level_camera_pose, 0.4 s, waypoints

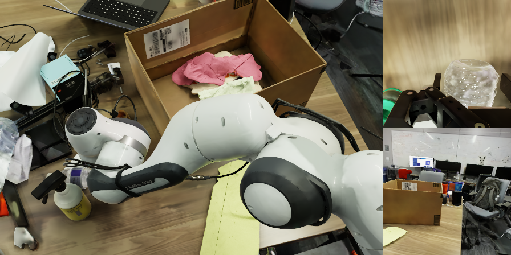R -229 960 391, 1 100 3, 2 3 -100, 79. Camera 996, 0 86 51, 100 0 0
R443740348501600503502503400079

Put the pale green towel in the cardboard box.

R442740348501600504502504400079
